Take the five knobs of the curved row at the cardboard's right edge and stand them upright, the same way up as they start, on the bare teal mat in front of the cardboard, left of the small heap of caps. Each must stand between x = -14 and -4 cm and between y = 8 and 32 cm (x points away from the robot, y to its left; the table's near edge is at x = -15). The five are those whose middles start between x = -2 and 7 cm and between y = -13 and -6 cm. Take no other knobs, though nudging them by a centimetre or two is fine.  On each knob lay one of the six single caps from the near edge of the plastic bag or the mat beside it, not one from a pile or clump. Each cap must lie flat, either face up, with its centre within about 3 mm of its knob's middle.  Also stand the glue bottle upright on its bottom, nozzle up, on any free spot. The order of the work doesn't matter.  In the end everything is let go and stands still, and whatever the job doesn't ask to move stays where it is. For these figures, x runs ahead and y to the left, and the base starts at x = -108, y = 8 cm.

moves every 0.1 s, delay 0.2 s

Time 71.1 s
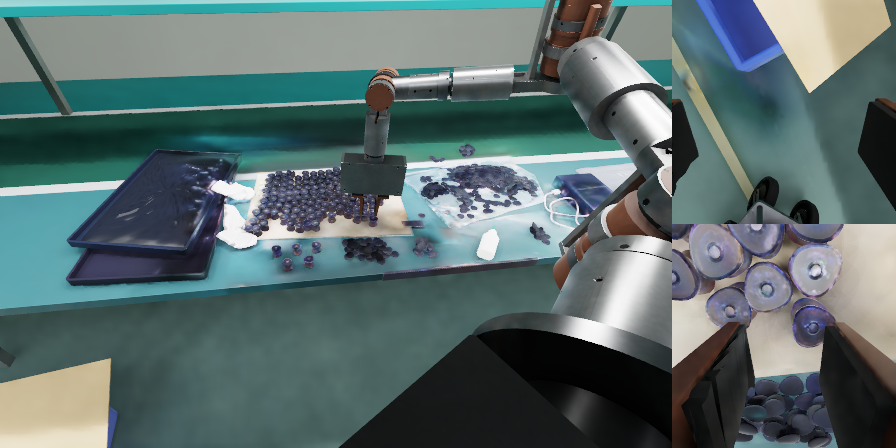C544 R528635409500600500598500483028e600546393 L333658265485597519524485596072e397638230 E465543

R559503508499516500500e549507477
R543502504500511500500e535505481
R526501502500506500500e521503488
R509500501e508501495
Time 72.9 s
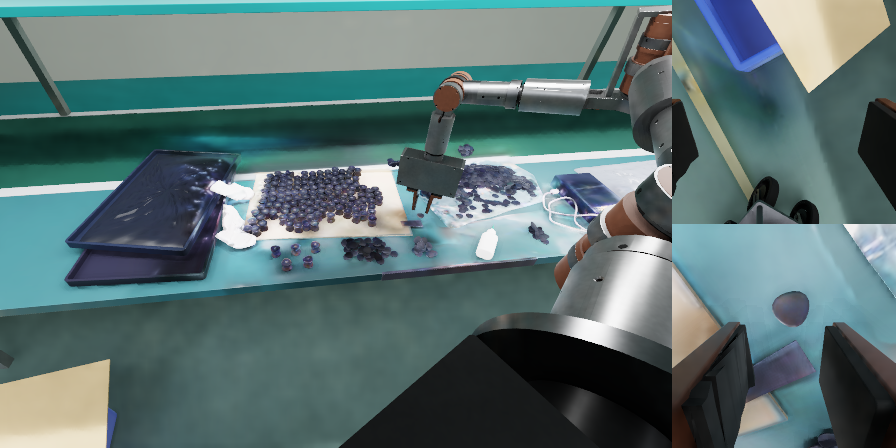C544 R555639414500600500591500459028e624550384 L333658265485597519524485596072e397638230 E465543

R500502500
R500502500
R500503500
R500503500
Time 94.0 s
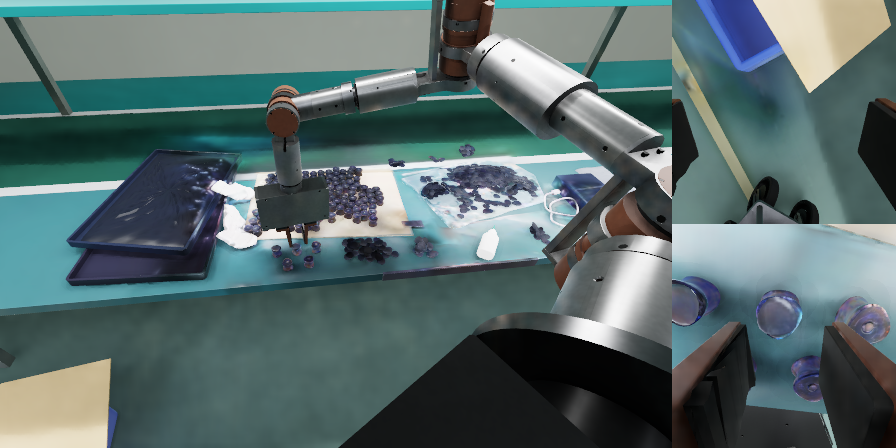C544 R478635382501600500596499527027e553544394 L333658265485597519524485596072e397638230 E465543

R549498540500505500500e552503508
R560497544500505500500e562504506
R569498544500506500500e570505501
R577499539500507500500e574506495
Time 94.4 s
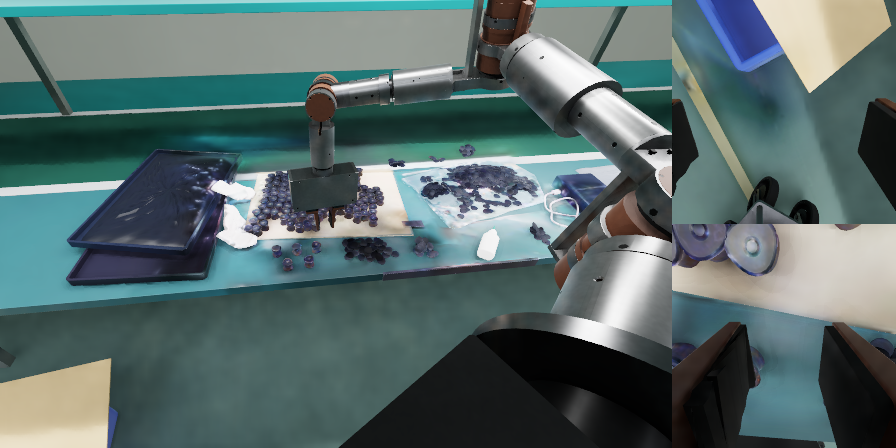C544 R498634398500600500598500521027e574545396 L333658265485597519524485596072e397638230 E465543

R582500533500507500500e577507487
R585501527500507500500e577508480
R588501519500507501500e576509473
R586502511500507500500e572509467
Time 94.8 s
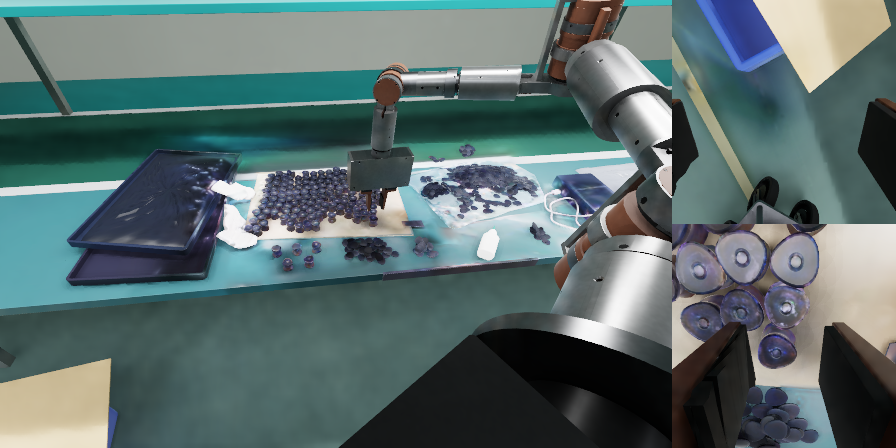C544 R533634413500600500599500512027e605547391 L333658265485597519524485596072e397638230 E465543

R580503504500507500500e563509464
R570504498500506500500e553509463
R560503494500505500500e544508465
R550503492500505500500e535506468
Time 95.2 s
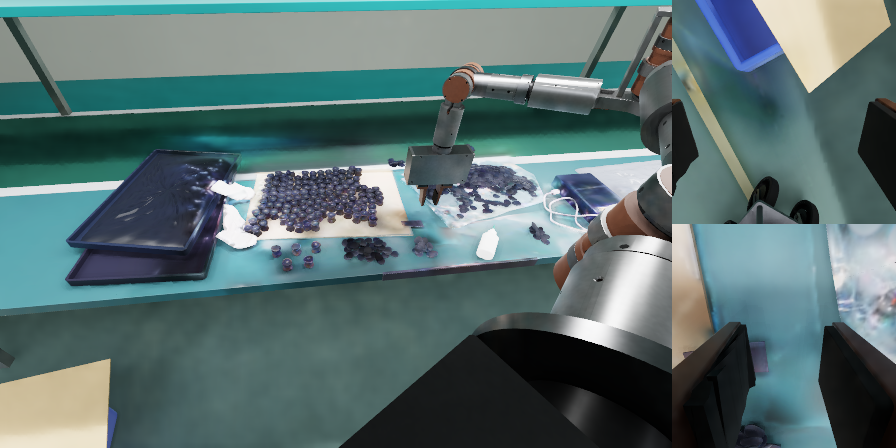C544 R566635416500600500600500504027e631551378 L333658265485597519524485596072e397638230 E465543

R536503492499504500500e524505476
R521502495e514504485
R507500499e505501494
hold
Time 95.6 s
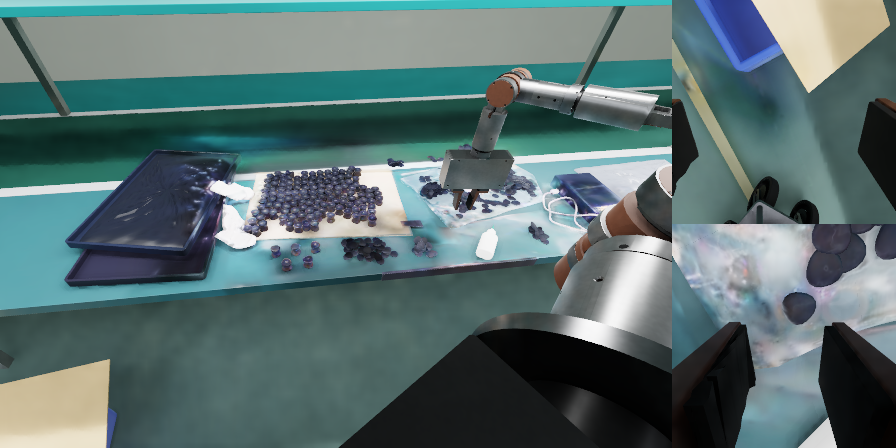C544 R582636413500600499600500499027e643553368 L333658265485597519524485596072e397638230 E465543

hold
hold
hold
R500504500
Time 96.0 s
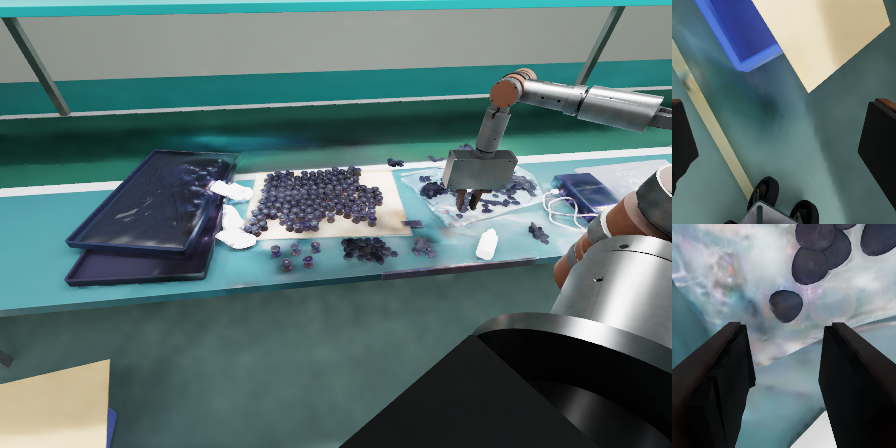C544 R583636413500600499600500499027e644553367 L333658265485597519524485596072e397638230 E465543

R500506499
R500506499
R500506500
R501505500
R501505500
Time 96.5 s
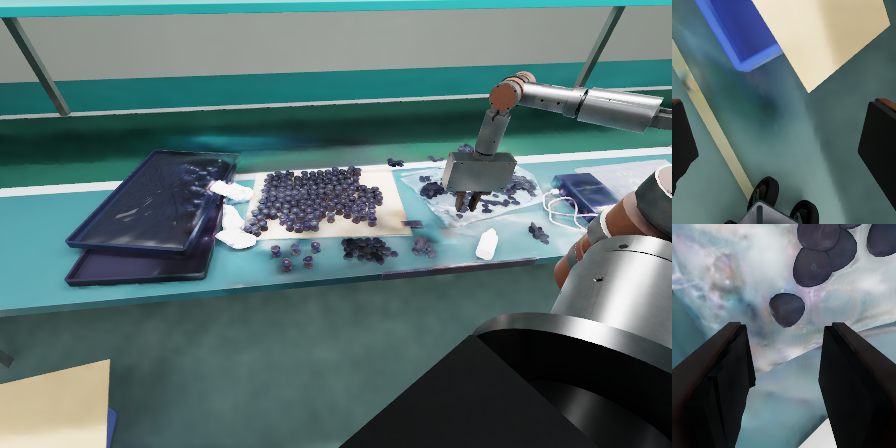C544 R582638413500600500600500499027e643553367 L333658265485597519524485596072e397638230 E465543

R500505500
R500504499
R500503499
R500503500
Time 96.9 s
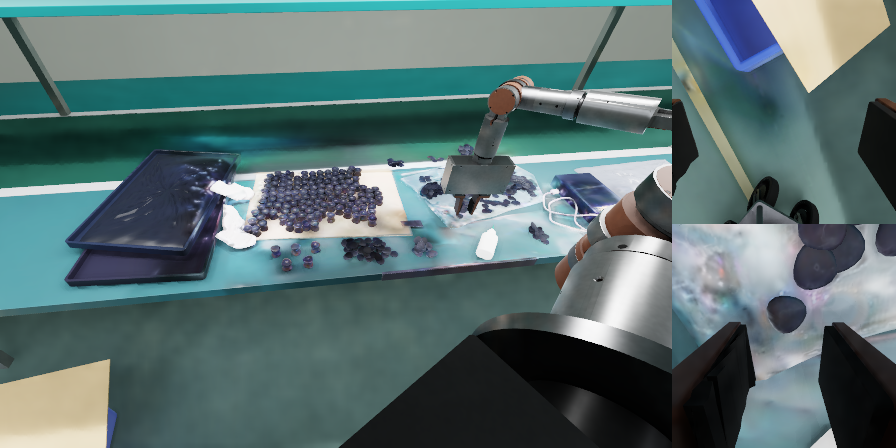C544 R583640413500600500600500499027e643553367 L333658265485597519524485596072e397638230 E465543

R500503500
R500503500
R500503500
R501502499
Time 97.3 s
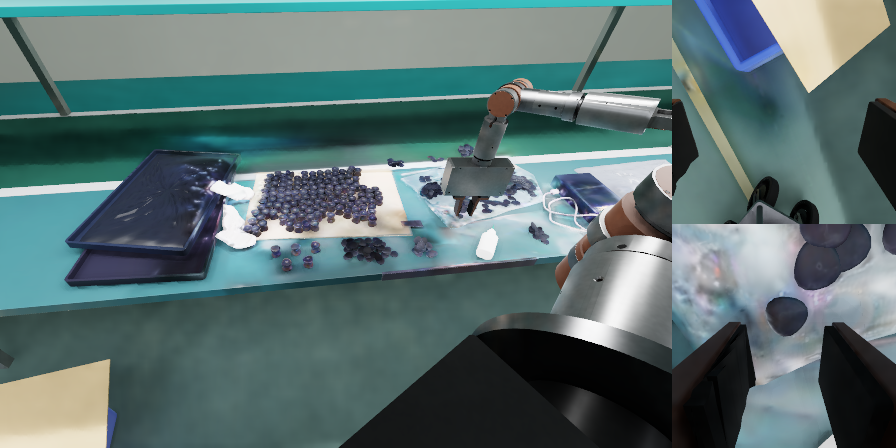C544 R583641413500600500600500499027e643553367 L333658265485597519524485596072e397638230 E465543

R501502500
R500502500
R500503500
R500503500
